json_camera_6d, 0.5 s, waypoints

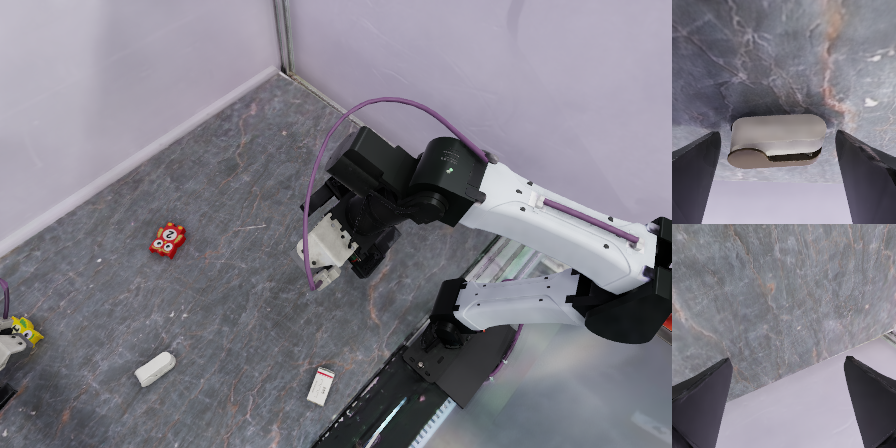R 15 -8 683, -48 26 84, -64 -76 -13, 84. L -615 324 713, -5 56 83, 83 49 -28, 85. Camera 805, 1 -50 -87
{"right": {"position": [0.015, -0.008, 0.683], "rotation": [-0.603, 0.596, -0.531, -0.637, -0.760, -0.130], "gripper": 0.084}, "left": {"position": [-0.615, 0.324, 0.713], "rotation": [0.561, -0.667, 0.489, 0.826, 0.489, -0.280], "gripper": 0.085}}

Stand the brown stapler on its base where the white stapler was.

{"right": {"position": [0.015, -0.008, 0.683], "rotation": [-0.602, 0.596, -0.531, -0.637, -0.760, -0.130], "gripper": 0.085}, "left": {"position": [-0.615, 0.324, 0.714], "rotation": [0.561, -0.667, 0.489, 0.826, 0.489, -0.280], "gripper": 0.055}}
